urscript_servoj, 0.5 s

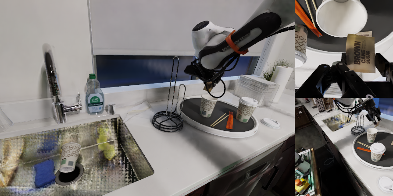R joints 24 26 -24 -97 -32 128 95, 708 -76 201, 19 -57 -80, 96 30 2, 49. Camera 112 534 421, 85 -34 -40, -34 -94 7
servoj([0.4218, 0.4544, -0.4257, -1.6966, -0.5652, 2.2365, 1.6528])
rq_move(110)

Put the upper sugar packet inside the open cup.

servoj([0.3764, 0.2430, -0.4244, -2.0680, -0.7419, 2.6672, 1.3760])
rq_move(153)
